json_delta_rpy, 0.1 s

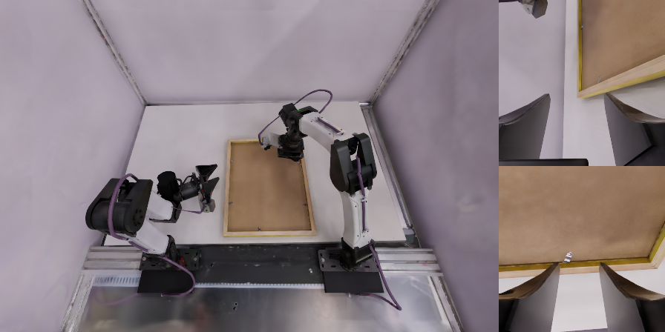R 409 -154 55, 7 11 -99, 100 2 7, 44. L 295 162 96, 45 -88 -15, -35 -2 -94, 61. Camera -120 10 856, 51 3 -86, 1 -100 -3

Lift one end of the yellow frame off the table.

{"right": {"position": {"x": 0.1, "y": 0.6, "z": 0.5}, "rotation": {"roll": -0.1, "pitch": -0.2, "yaw": 0.1}}, "left": {"position": {"x": 0.6, "y": 0.3, "z": 1.8}, "rotation": {"roll": 0.0, "pitch": -0.3, "yaw": 0.2}, "grip": 0.72}}
